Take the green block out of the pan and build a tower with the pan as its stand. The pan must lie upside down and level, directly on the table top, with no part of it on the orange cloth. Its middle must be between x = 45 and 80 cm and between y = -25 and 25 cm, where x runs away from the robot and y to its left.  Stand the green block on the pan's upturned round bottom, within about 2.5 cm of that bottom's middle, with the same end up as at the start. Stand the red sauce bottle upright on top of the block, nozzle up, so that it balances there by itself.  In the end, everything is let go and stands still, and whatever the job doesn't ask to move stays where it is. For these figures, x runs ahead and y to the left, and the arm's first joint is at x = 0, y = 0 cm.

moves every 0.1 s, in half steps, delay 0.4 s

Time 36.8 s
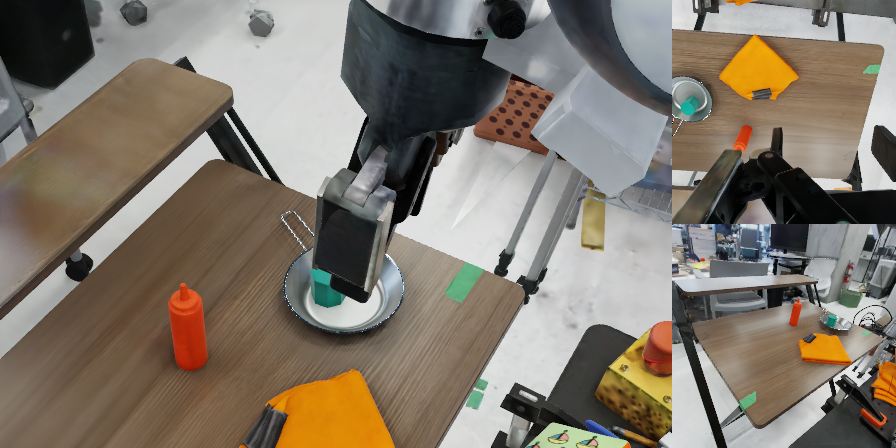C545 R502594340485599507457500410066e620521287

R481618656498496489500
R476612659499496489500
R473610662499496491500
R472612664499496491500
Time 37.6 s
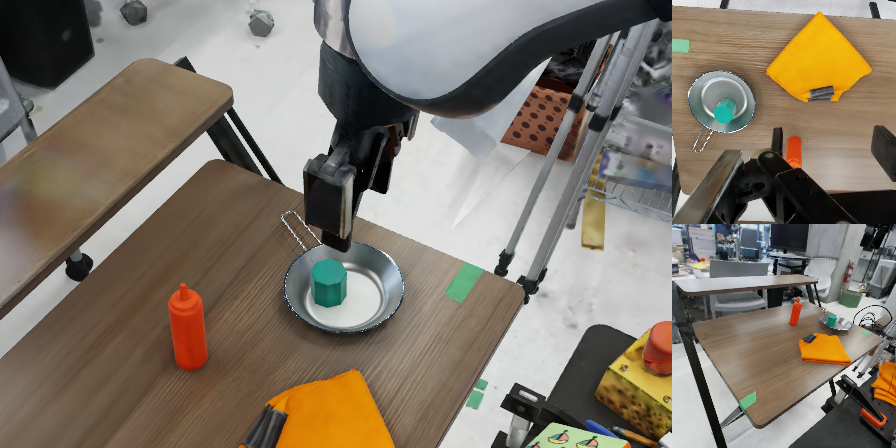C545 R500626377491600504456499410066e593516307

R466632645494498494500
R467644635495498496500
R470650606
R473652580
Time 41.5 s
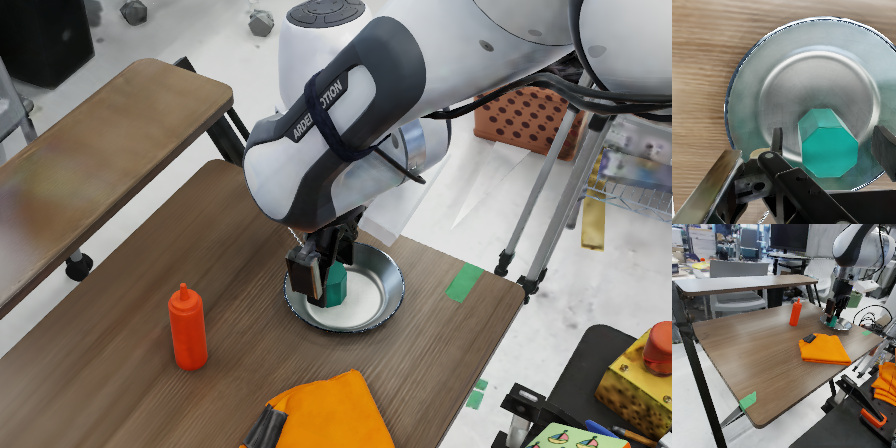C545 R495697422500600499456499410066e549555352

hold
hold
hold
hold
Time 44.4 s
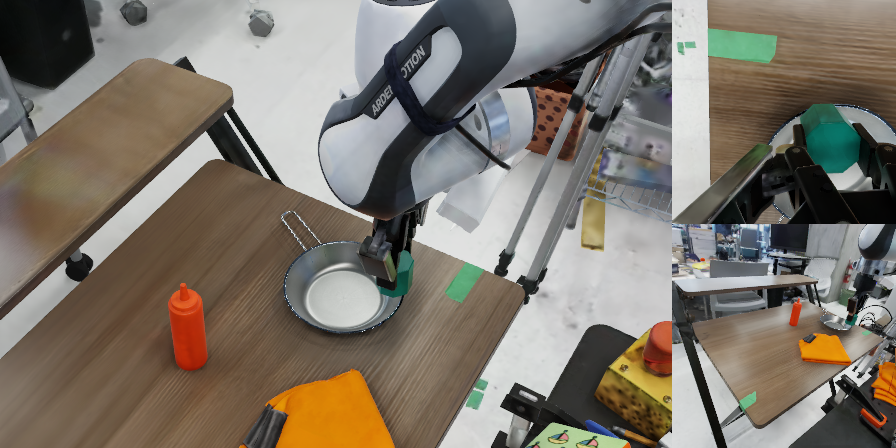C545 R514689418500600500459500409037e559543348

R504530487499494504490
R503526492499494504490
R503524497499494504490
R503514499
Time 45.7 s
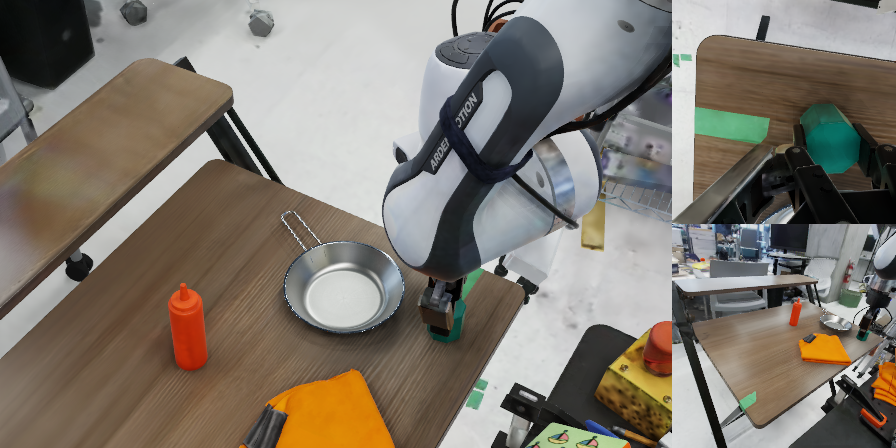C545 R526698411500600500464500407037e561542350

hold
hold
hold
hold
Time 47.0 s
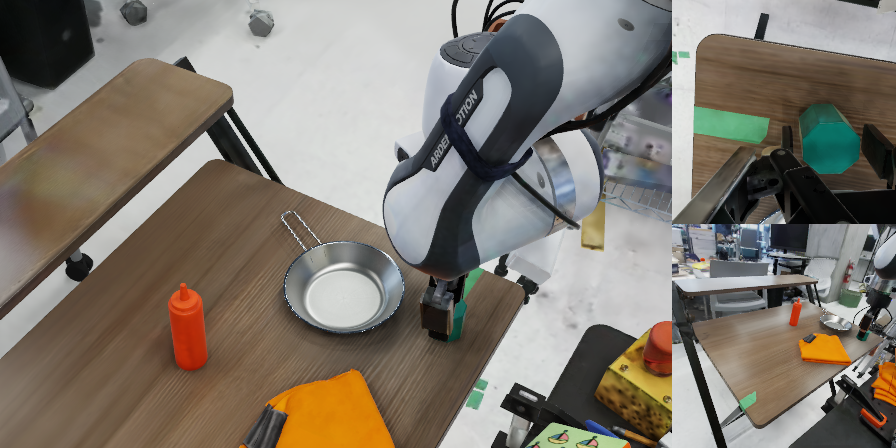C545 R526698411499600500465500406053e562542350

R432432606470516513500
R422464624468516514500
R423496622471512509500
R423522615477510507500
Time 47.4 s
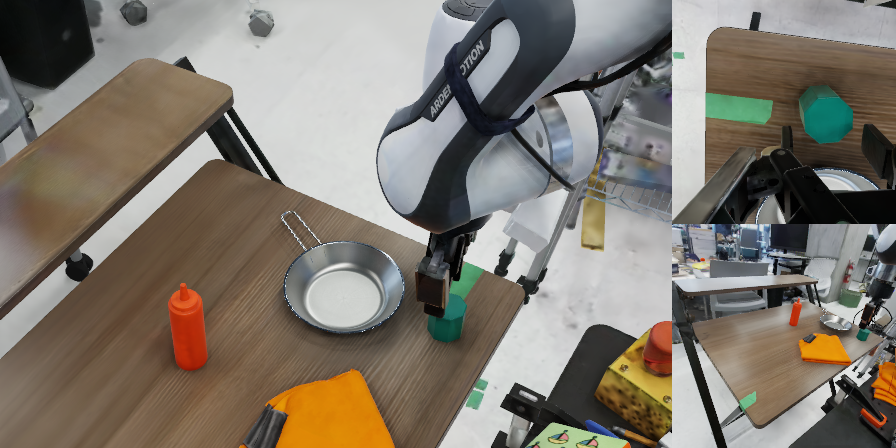C545 R524691413497600496462496408053e565539348

R438544584482506502500
R449554557487504500500
R466544531492502499500
R479526518494502498500
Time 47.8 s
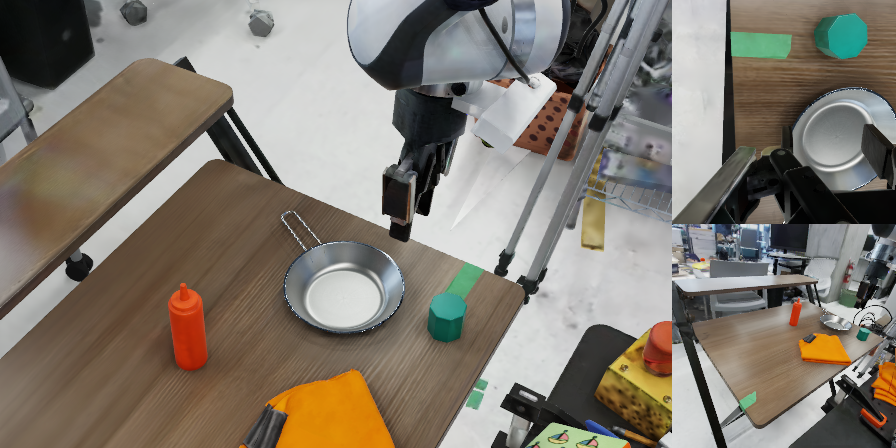C545 R515679429488598483455480413053e567544355

R490508511494502498500
R495496509494502498500
R496494505495502496500
R499494504495502496500
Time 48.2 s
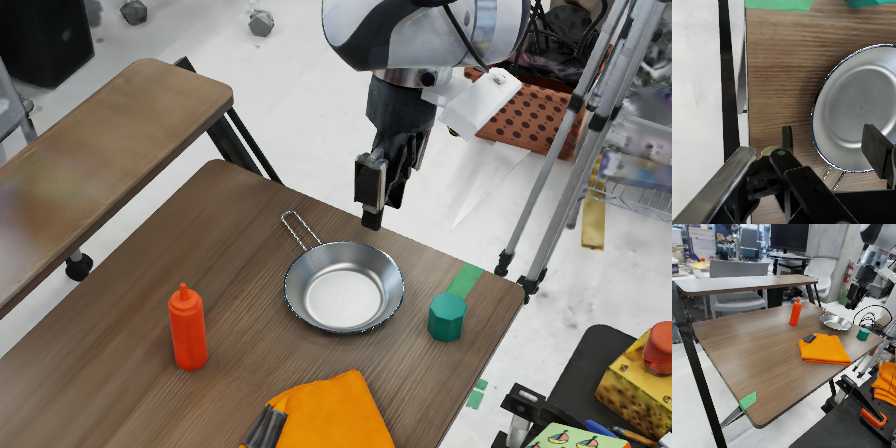C545 R508686437486597479454475415053e564555363

hold
hold
R501506503
R504506501
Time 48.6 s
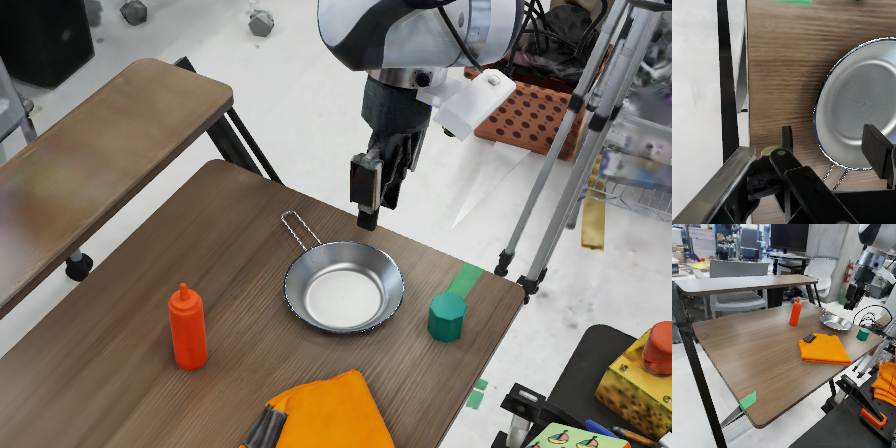C545 R507686438486597479455474415053e564557364

R504502501
R504500499
R504498499
R504498499
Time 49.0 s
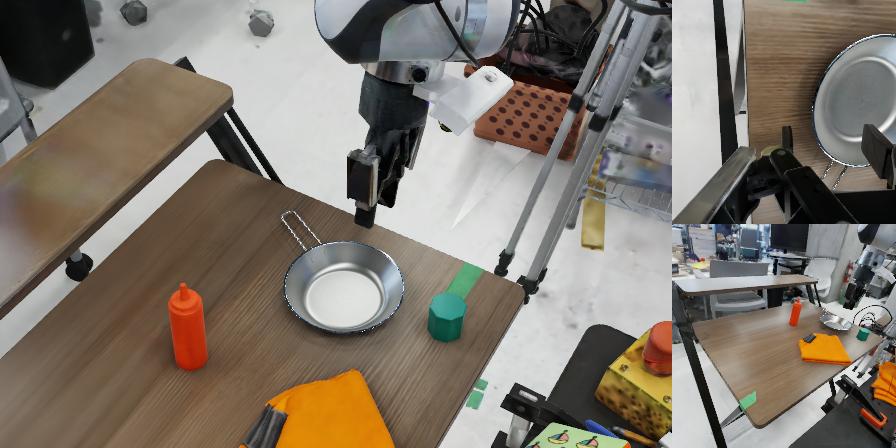C545 R507686438486596477454473416053e563558364

R503498499
R503496499
hold
hold
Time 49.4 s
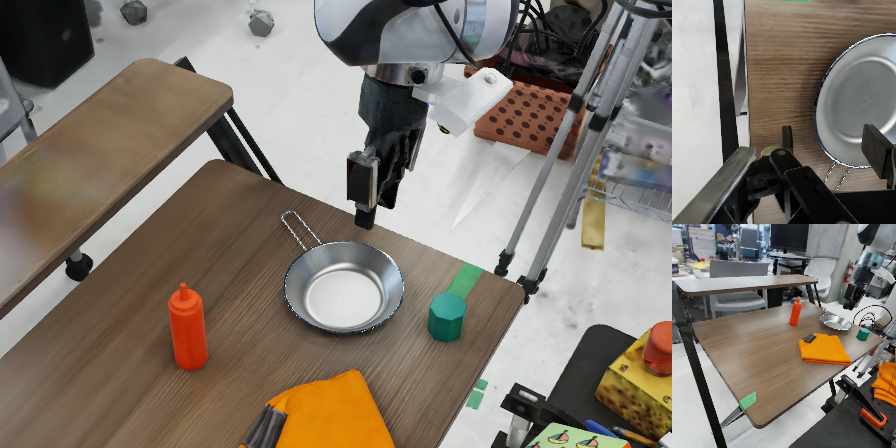C545 R507686438486596477453473416053e563558365

hold
hold
hold
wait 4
R501502496
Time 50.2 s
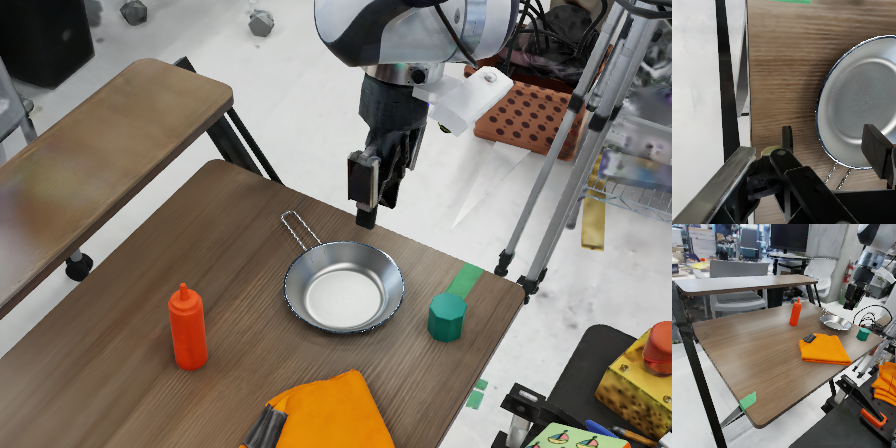C545 R507686439487596477453474416053e563558365

R501502496
R499520491500500500476
R498540489500500500476
R494560485500500500479
R489574488502500501489
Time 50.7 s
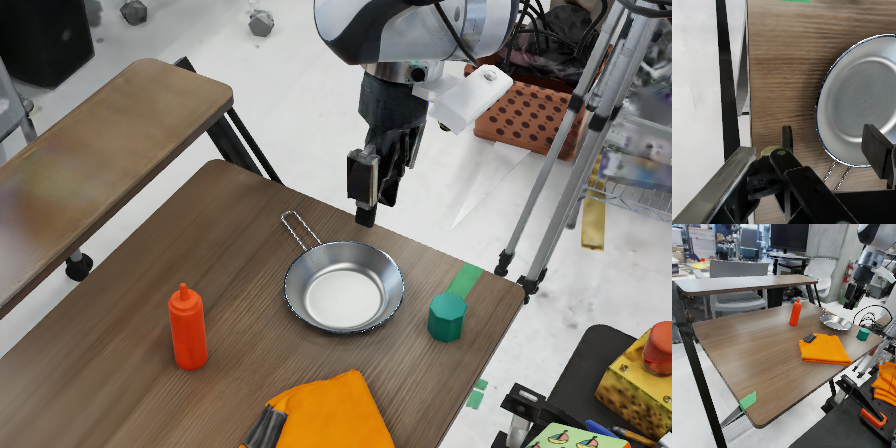C545 R507686439487597477453474415053e563558365

R487576494
R486570497
R485556501
R485544506
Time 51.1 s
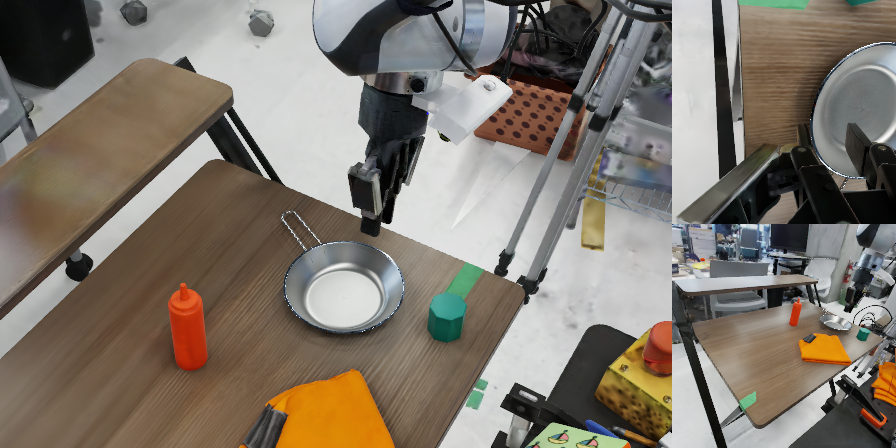C545 R507689436488596476454473416030e563559365

R487530508503500505500
R485520512503502505500
R485514514504502506500
R485514514504502506500
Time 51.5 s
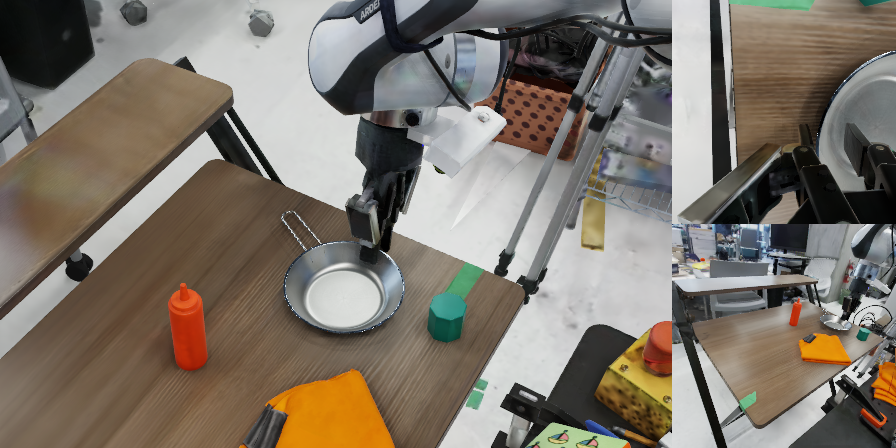C545 R507697434489596476454473415029e561563366

R485514514504502506500
R485514512503502505500
R489514509
R489510507
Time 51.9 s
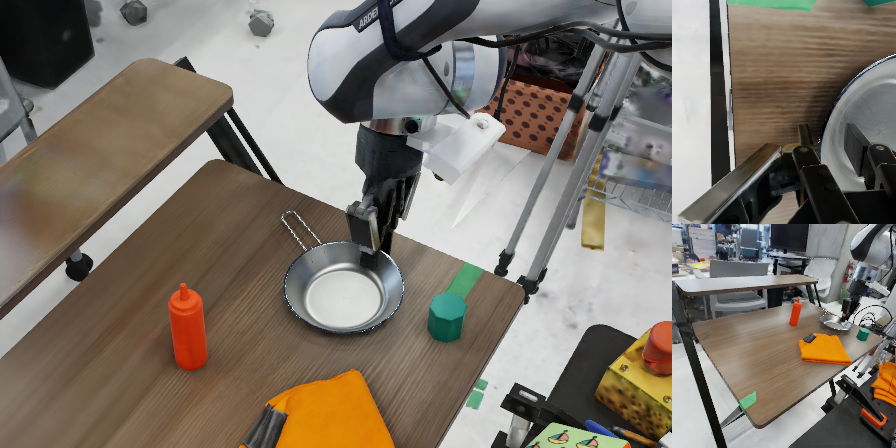C545 R507699433489596476454473415029e561564366

R491506508
R494502506
R496498505
hold
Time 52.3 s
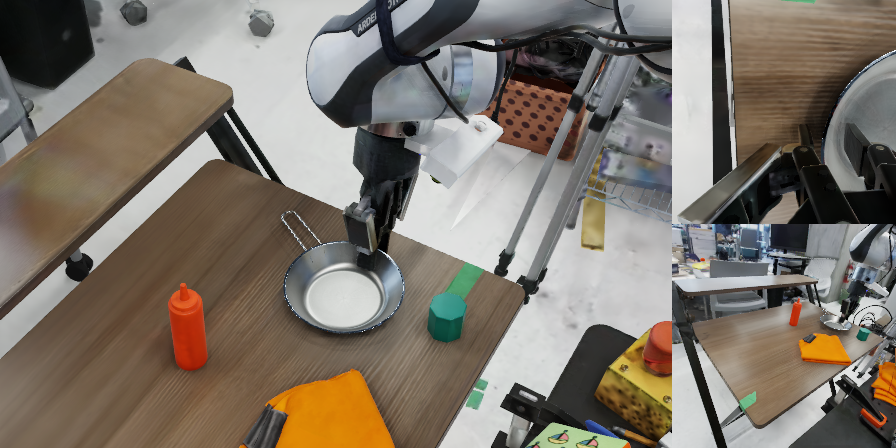C545 R506700434488597477454474415029e560564366

hold
R501498496
R502500494
R502500494
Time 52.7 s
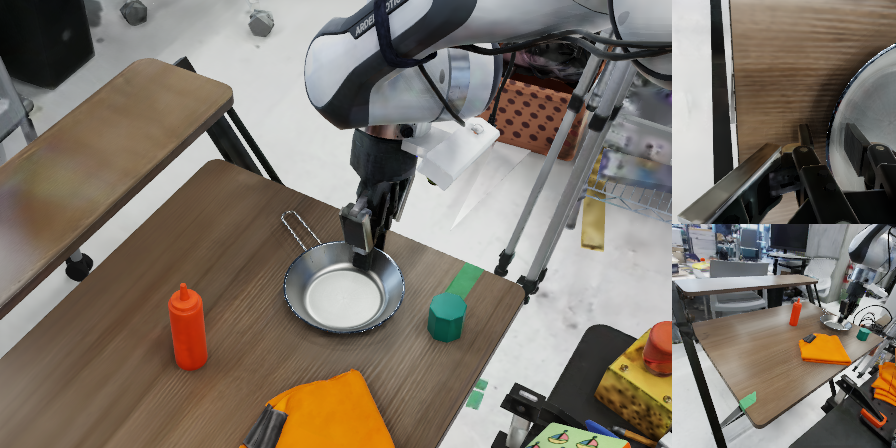C545 R505701435487597478453474416029e560565367

R502500494
R503500497
R503498497
R503498497
R503498497
R503498497
R503498497
R503498497
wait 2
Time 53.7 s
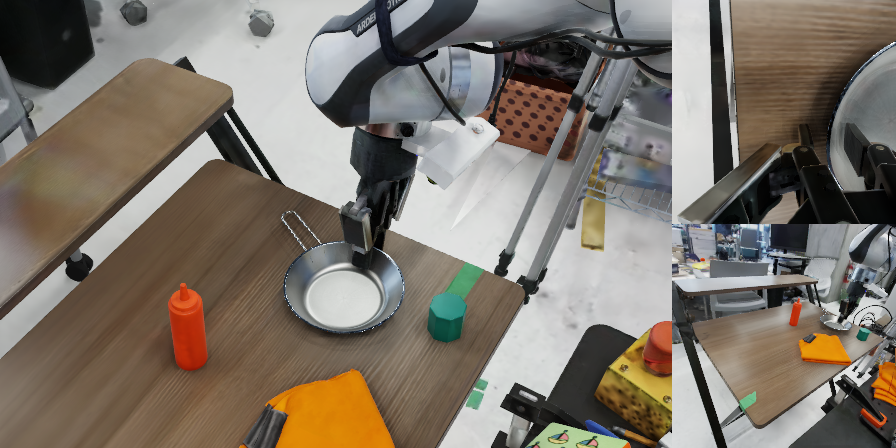C545 R505701435487596477453474416029e560566367

R503498499500500500471
R503498499500500500471
R503498499500500500474
R503498499500500500484
R502500501503500499486
R502502501503500499486
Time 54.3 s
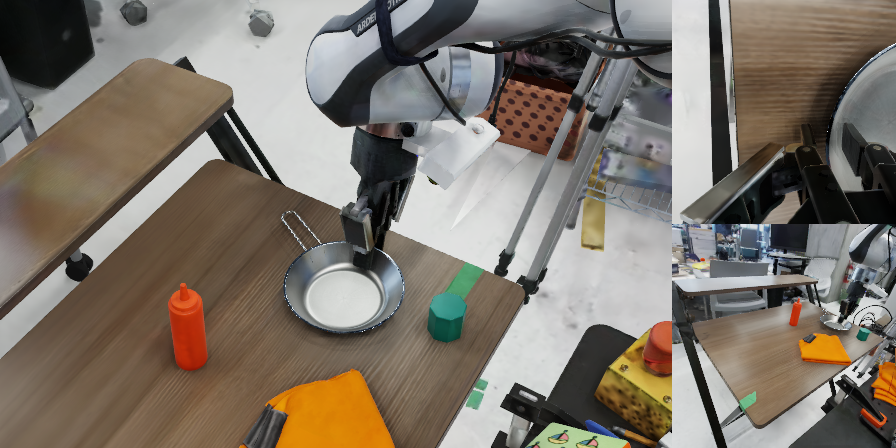C545 R505701435487596477454473416026e561566367

R502502501503500499486
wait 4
R502482501
R502464501
R499424502513498492490
R499392502526498486490
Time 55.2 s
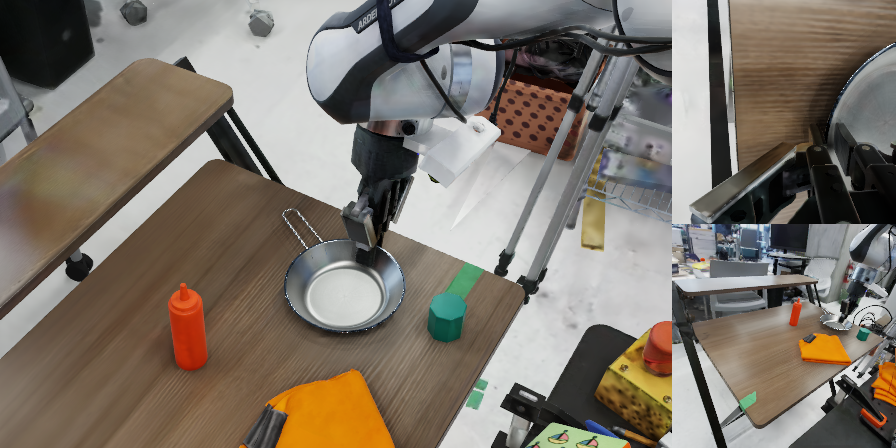C545 R505700435486596477454473416014e561565367

R496372501542498474488
R491366495555498468491
R487378489563496464493
R484394484565494465495
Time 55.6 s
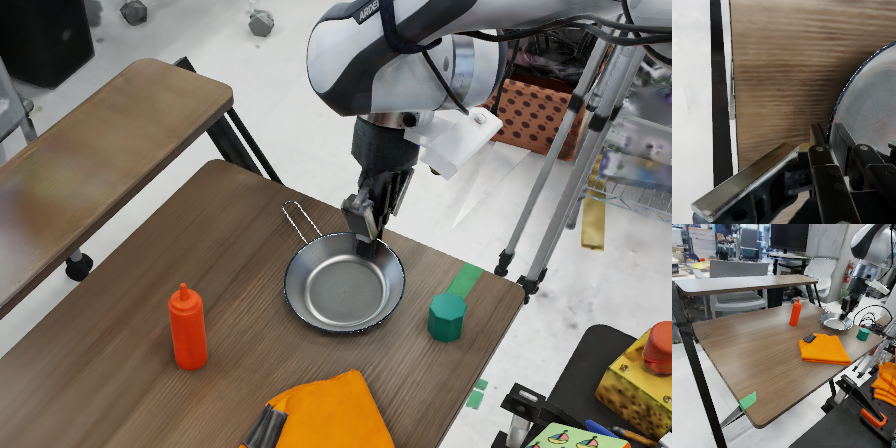C545 R505695435487597479454476414011e561561364

R482416485566494467500
R480432491567494470500
R480446495568492472496
R477456501568492474496
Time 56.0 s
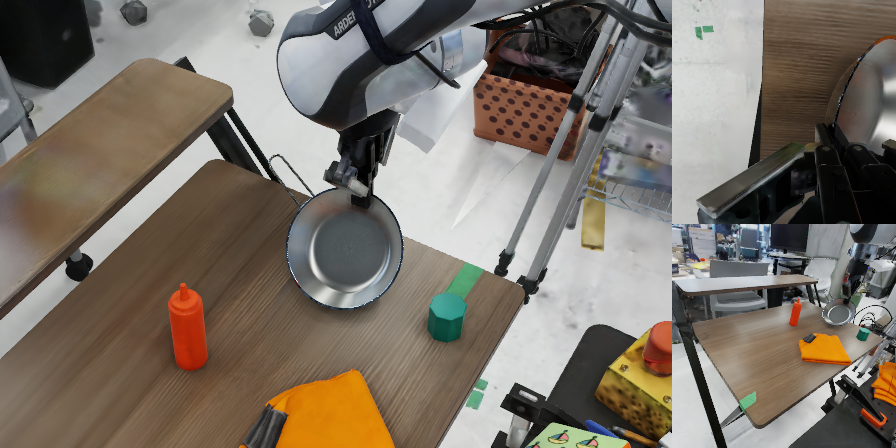C545 R503678437502600507457507410005e556548351

R472464503569490477496
R465472511572490476496
R461488516573490476496
R455498521575488477496
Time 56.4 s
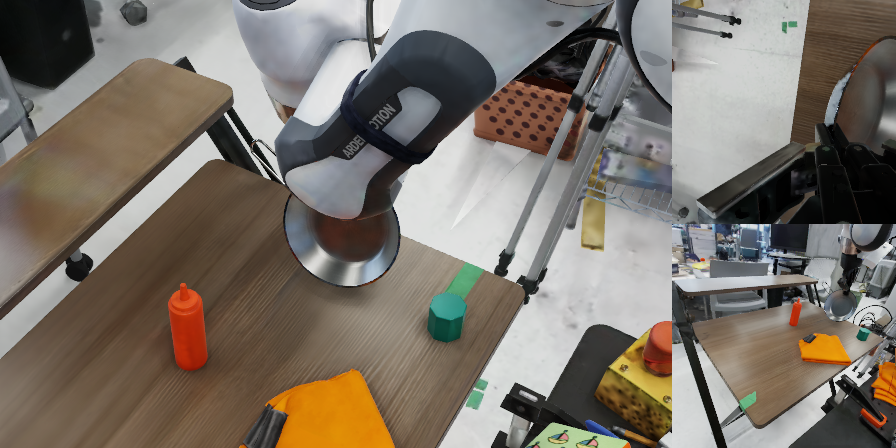C545 R500668435517590540466544417005e547543334

R449510525579488478496
R446518528581486479496
R443524531583486480496
R438526534583486480496
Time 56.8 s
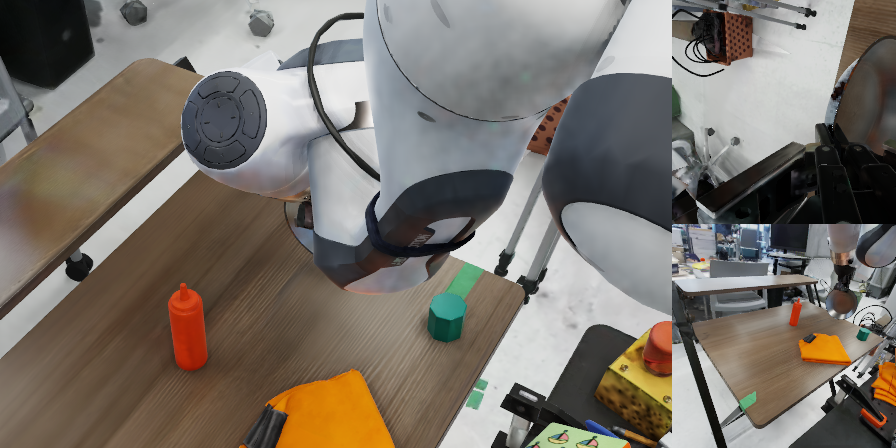C545 R498665433524570567478571433005e536547318

R438522534571488484496
R439518530559488488496
R444512528541490493496
R452510522526492498496
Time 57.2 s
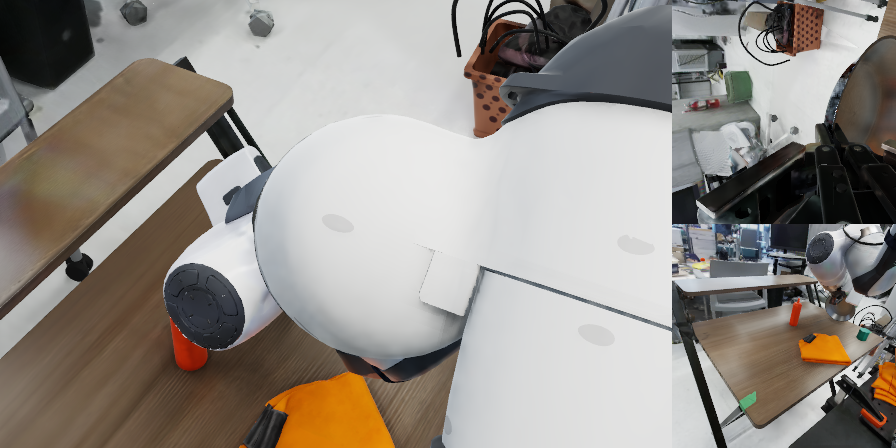C545 R497671432528543586488590458004e523566302

R458506518516494501496
R464502513512494502496
R465500509509496503496
R468500508508496503496
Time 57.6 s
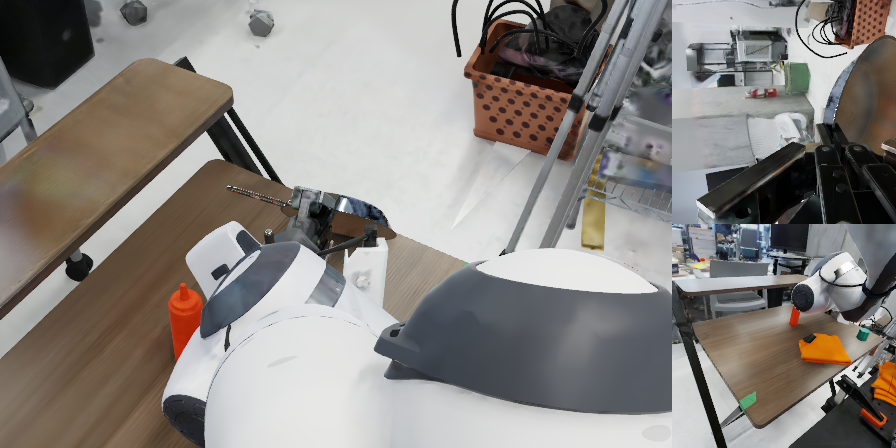C545 R495675434527520594497598480005e517585294

R468500508508496503496
R468500508508496503496
R472500507508496503496
R479500506506498500496
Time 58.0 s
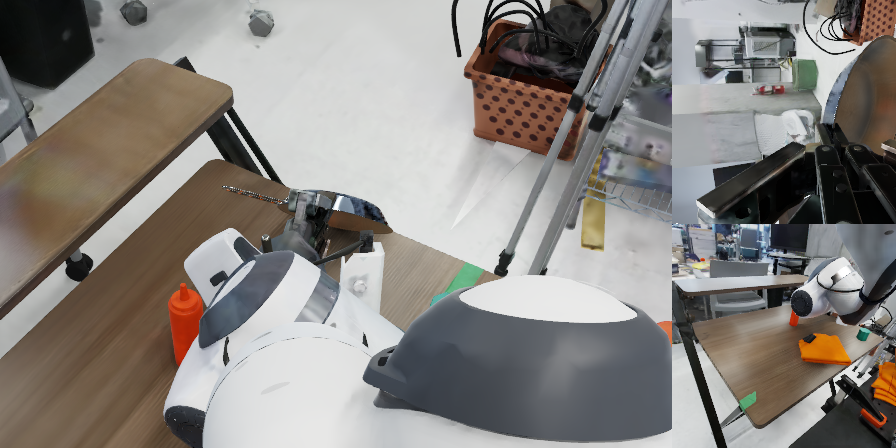C545 R494676435526517595497598483004e517589294

R490500505
R495502503
R500500500
hold
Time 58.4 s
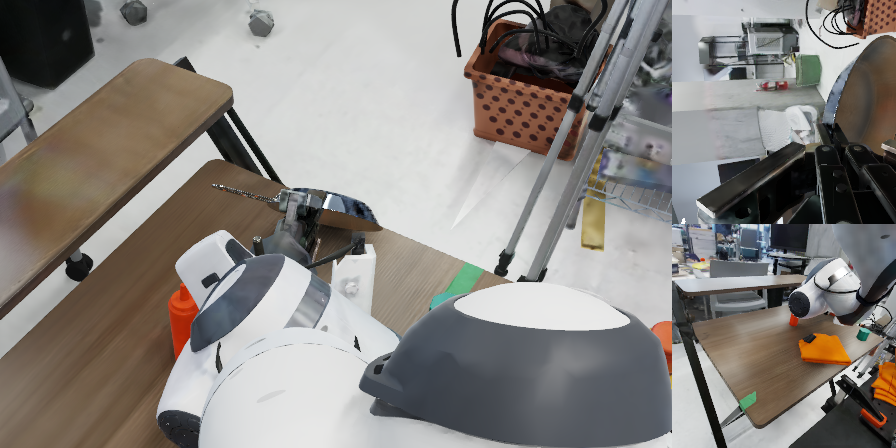C545 R491675436525516596496599485004e517590294

R503498497
R504500495
R504500495
R504500495
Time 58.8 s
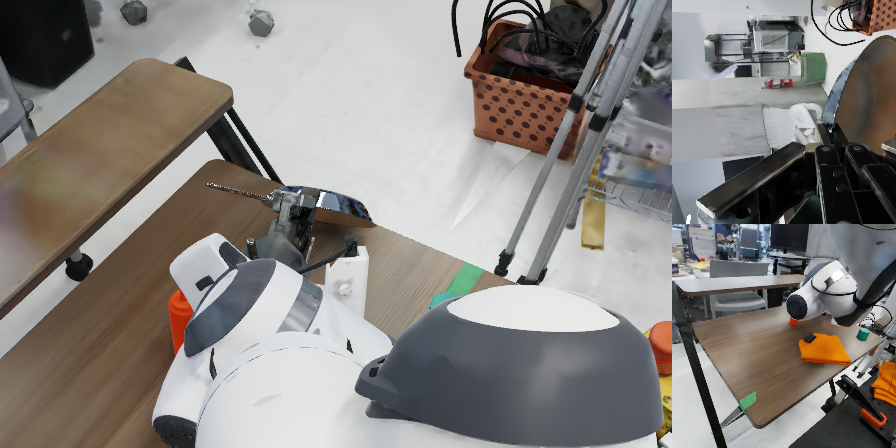C545 R489676437524514596497599487004e516591295

R503498497
R503498497
R503498497
R503498497
R503498497
R503498497
R505498497
R505500497
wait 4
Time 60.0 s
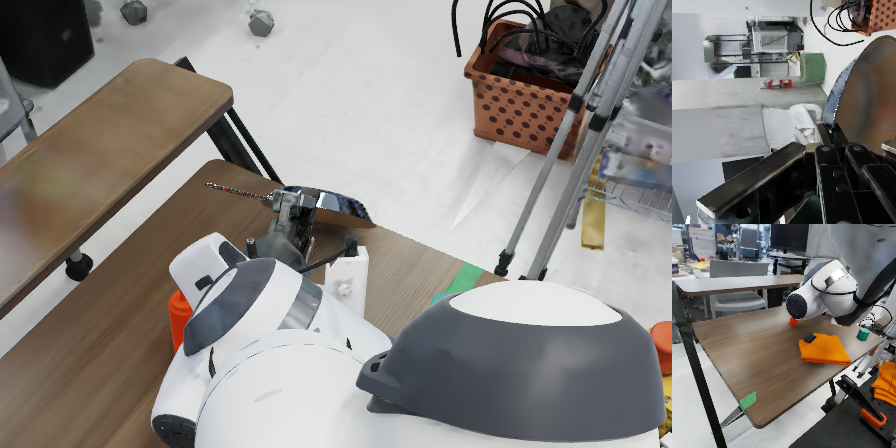C545 R489676437525514596497599486004e516591295

hold
R494506487496500501540
R492514474490500503540
R489522463477500507538
R489528456461500510529
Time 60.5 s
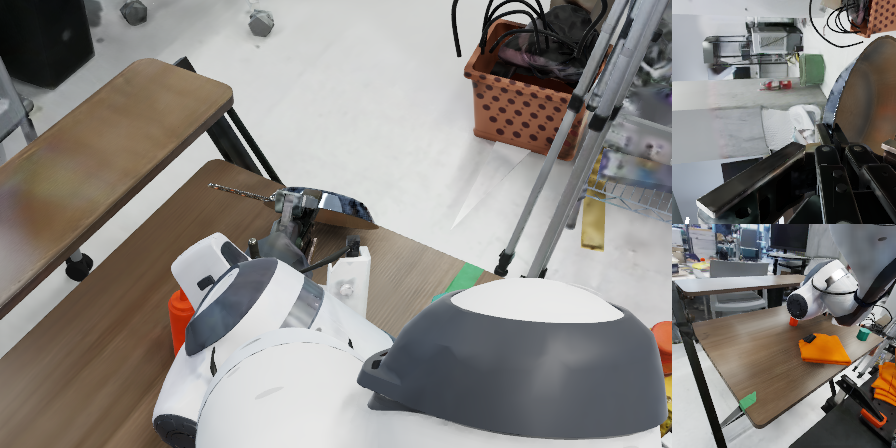C545 R490676436525514596497599486004e516590295

R491540459449500512521
R495548465442500514512
R499560472442502514500
R501568479442502514500
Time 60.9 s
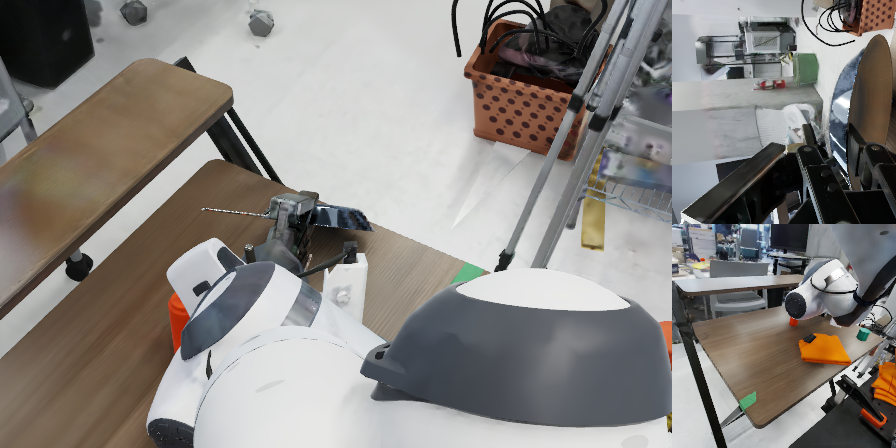C545 R488678433524519595495598482029e517588296

R501572479449502512500
R499574478456502511500
R498566474470502507500
R495562471480502504500
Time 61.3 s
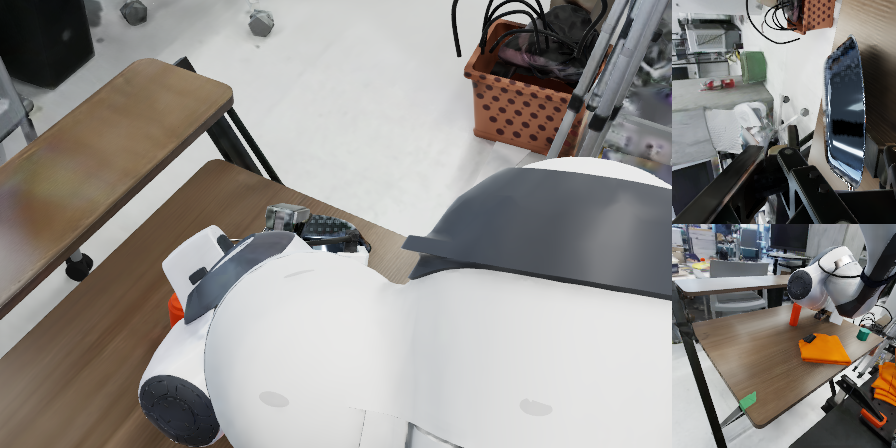C545 R487684428522542588489591460045e519577301

R490540461489500502500
R484524454491500501500
R490512467
R498504480
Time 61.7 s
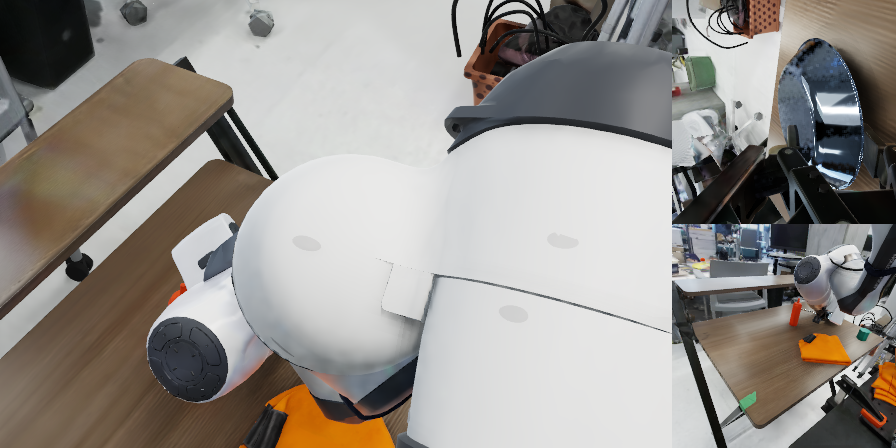C545 R487692425520558579485582444045e521571310

R509504492
R513506498
R515508499
R513508498
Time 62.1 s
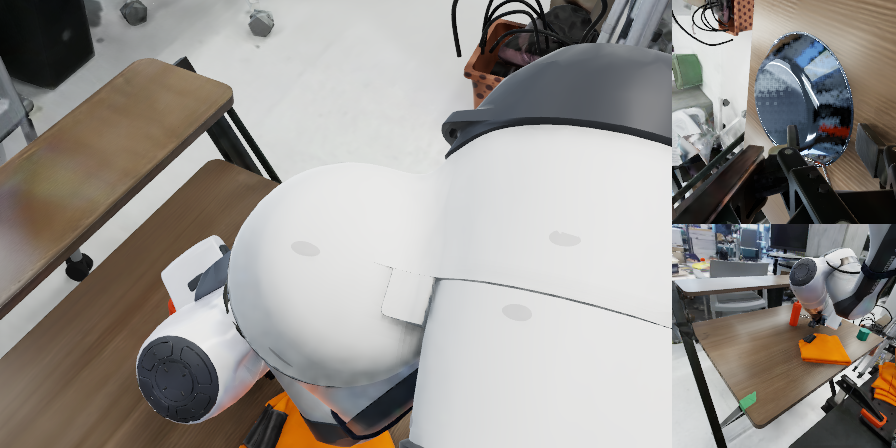C545 R484695419518561577484579441045e521571309

R511508499
R506506500
hold
hold
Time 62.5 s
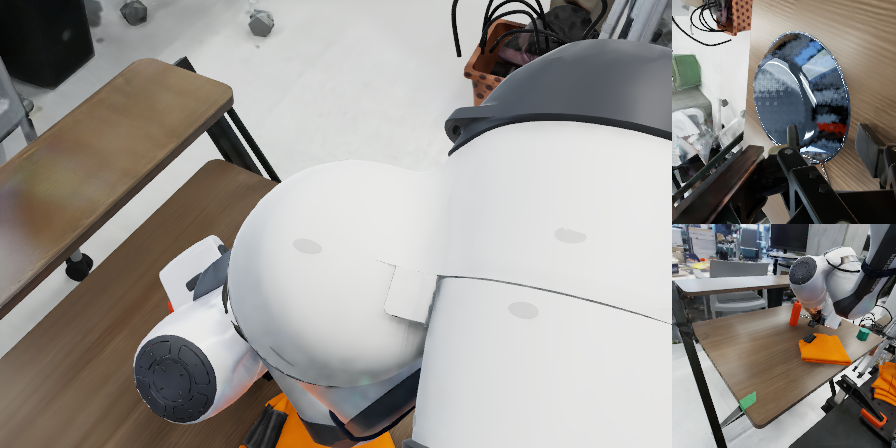C545 R484695418519562576484578440045e521570309

R497502503
R496500505
R498500506
R498500506
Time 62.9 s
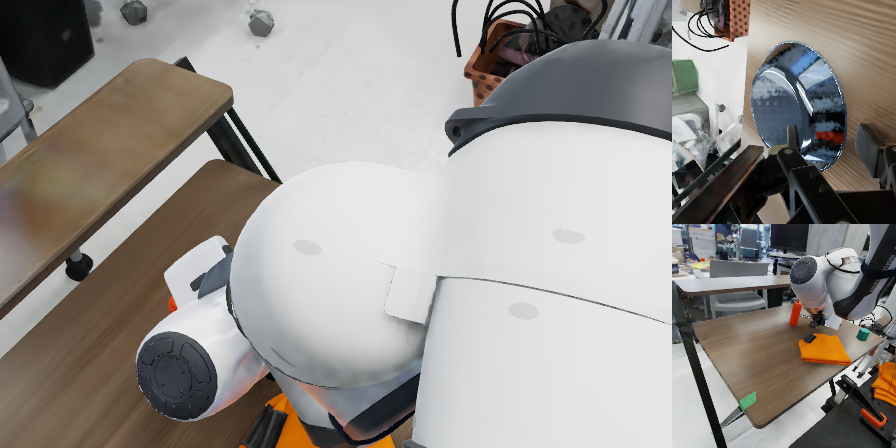C545 R485696418520563575484578439045e521570309

R498500506
R497502503
R495502503
R495502503
R495502503
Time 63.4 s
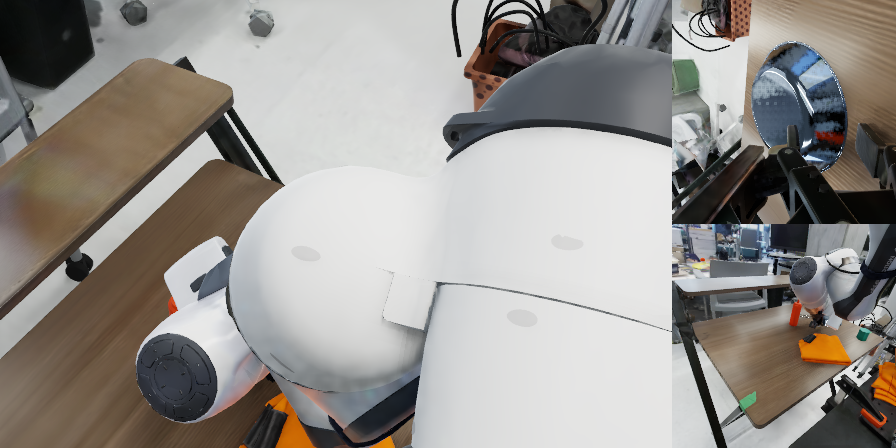C545 R485696418520562576484578440045e521571308

R495500503
R495502503
R496502501
hold
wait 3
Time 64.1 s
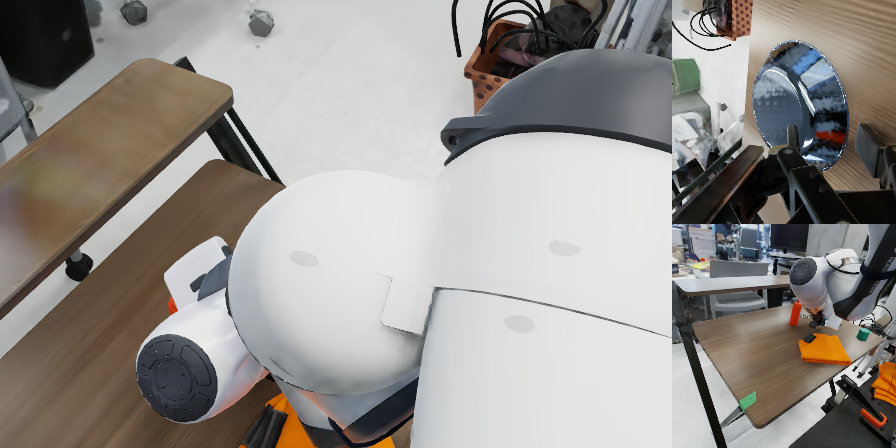C545 R485696418520562576484578440045e521571308

hold
R499482497500500500521
R498464493500500500521
R507432485480502508517
R517404474459504514509
R556398466437506519500
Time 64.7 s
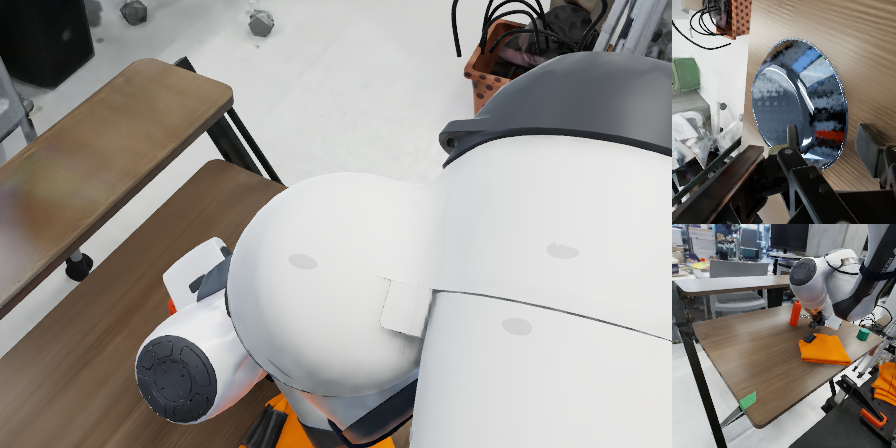C545 R485696418520562576484578440047e521571308

R592400459421508522500
R620422456415506526500
R632440452414504530500
R636456449418502531500
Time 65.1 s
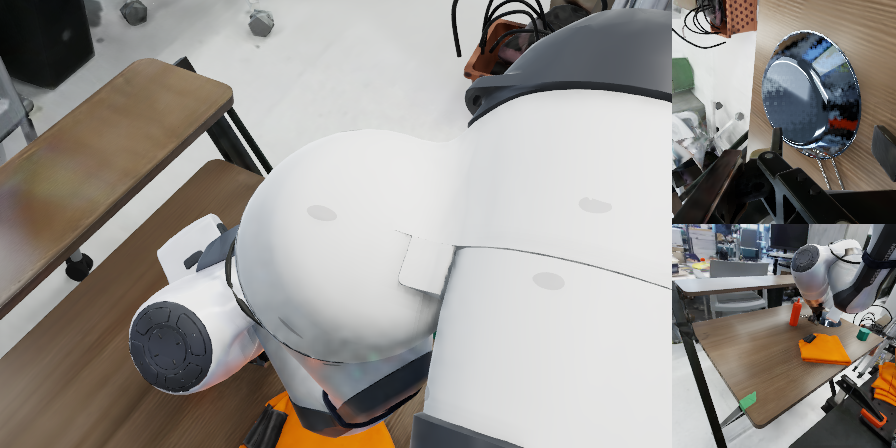C545 R484690419518567572481574436066e525564312

R632466448420500530500
R627472450435498524500
R622476453447496520500
R589492454466494512500
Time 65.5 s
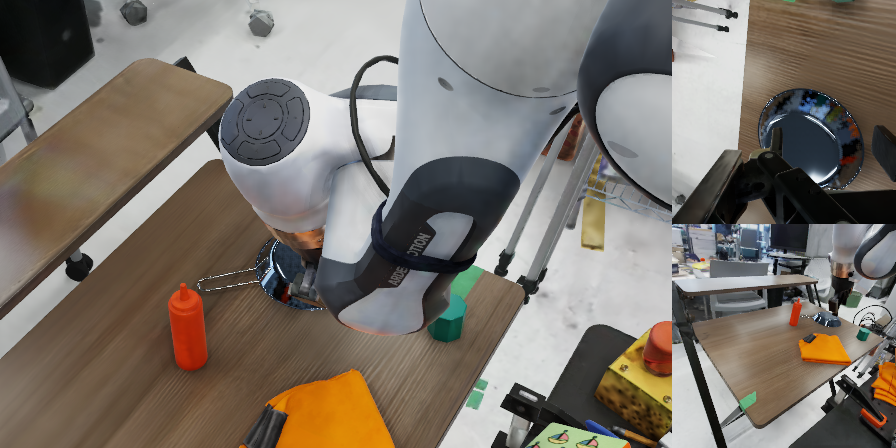C545 R500682418513592538468540414066e545543331

R562508455481492506500
R527508458489492502500
R507502462494494500500
R497494472496494501500
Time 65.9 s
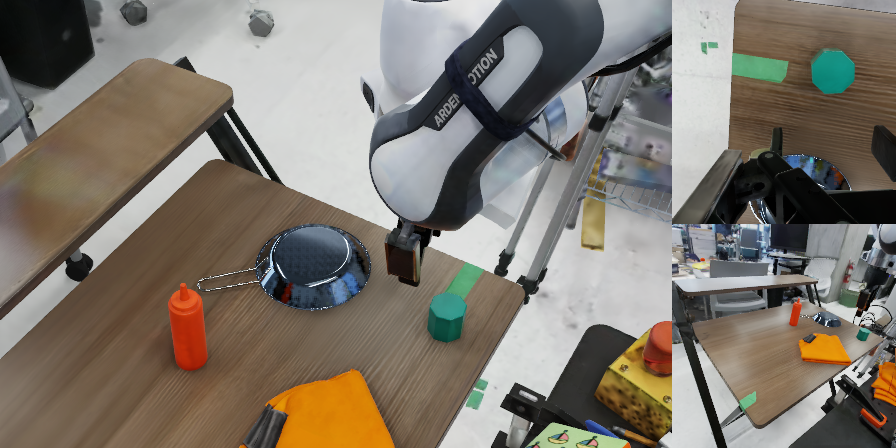C545 R520680416501600507462506408066e566535343

R498490480
R501490484
R503490484
R503490484
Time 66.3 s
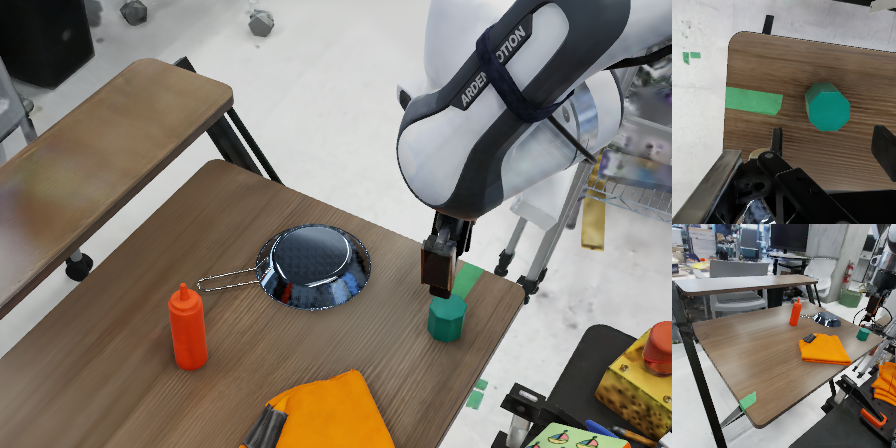C545 R526683413500600501463501407066e570534345

R504490487
R505488491
R506490496
R505494497
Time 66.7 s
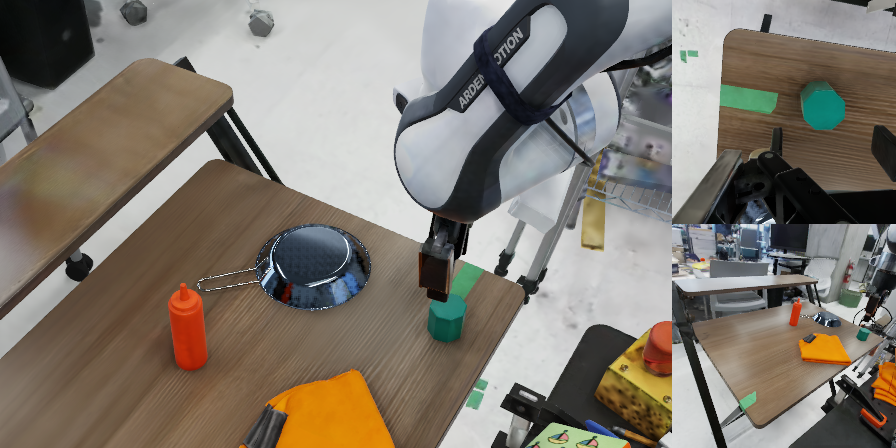C545 R525683412499600500464500407066e570534345

hold
hold
R497504501
R497504501
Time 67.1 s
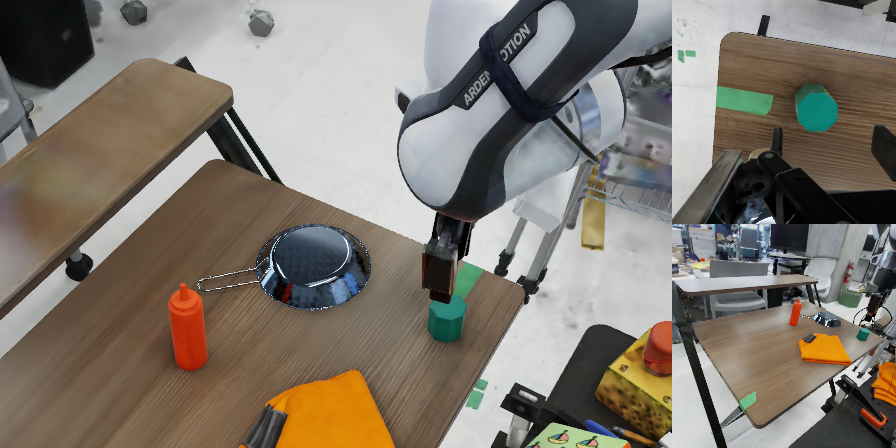C545 R526681411499600500465499406066e571533344

R497504501
R497504503
R497504503
R497504503
R497504503
R497504503
R497504503
R497504503
R497502503
R497502503
R497500503
R497500503
R499500504
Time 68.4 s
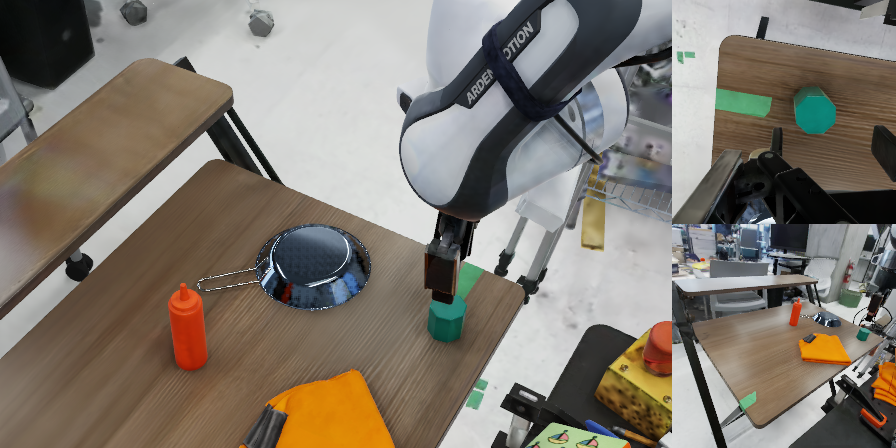C545 R526681411499600499465499406066e571533344

hold
hold
hold
hold
R500514500
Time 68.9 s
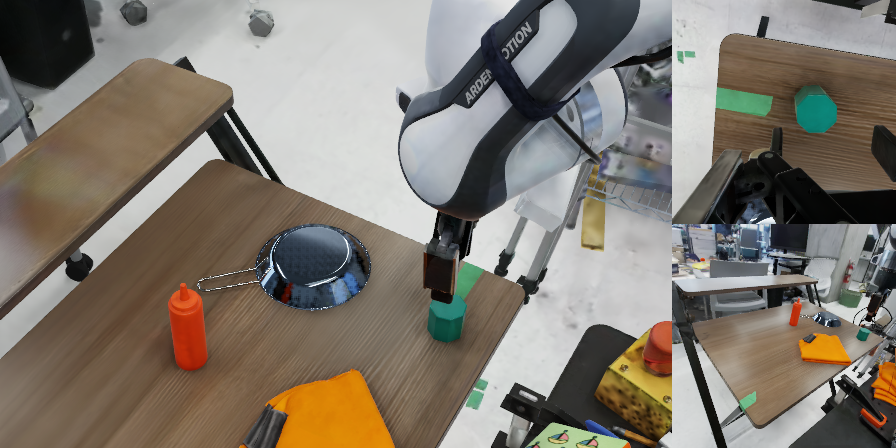C545 R526681411499600499465499406066e571533344

R502530501
R502550501502498501500
R501566504
R500568506
R501564509
R501550511
R501540511
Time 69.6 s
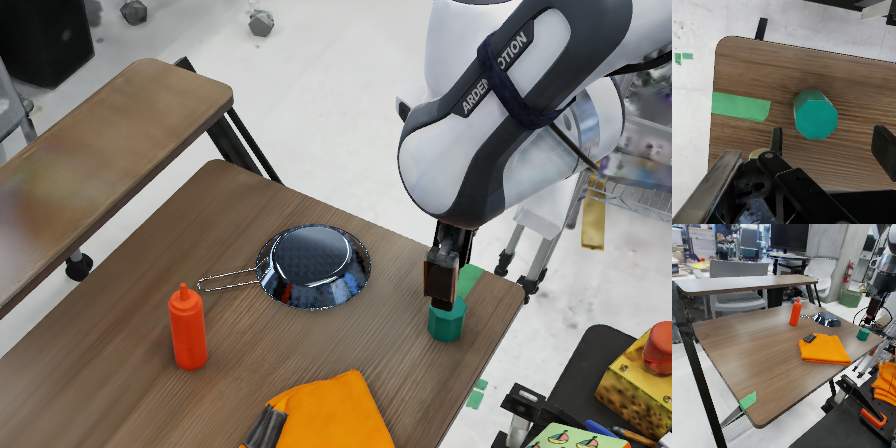C545 R526685410500600499465499406066e570535346

R501528511
R502522511
R502512511
R502506511
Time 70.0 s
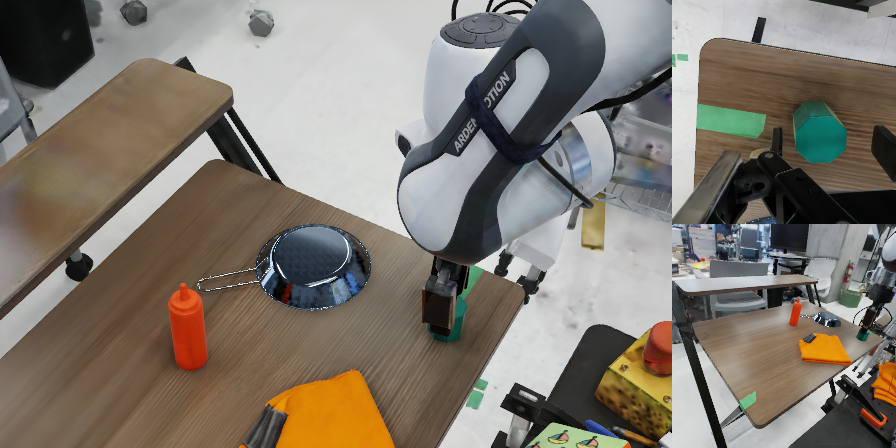C545 R526694410500600498465498406066e567540350

R503502510
R503500510
R504500508
R504500508
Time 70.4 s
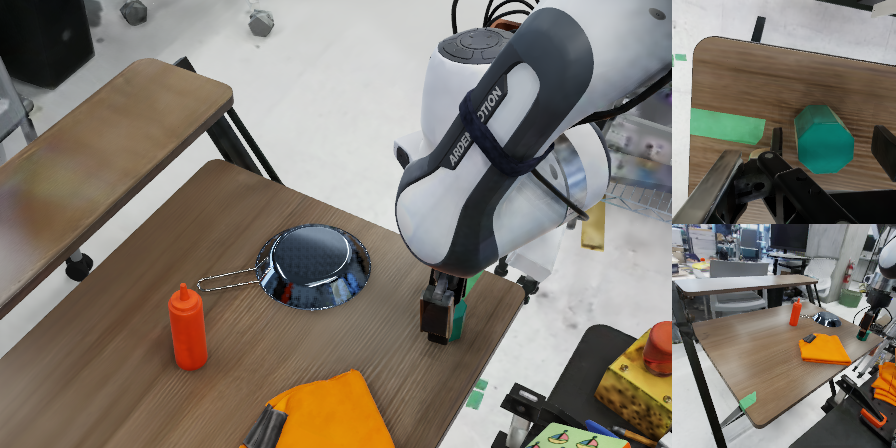C545 R526697410499600498465498406066e566542352

R504502506
R505502504
R504502499
hold
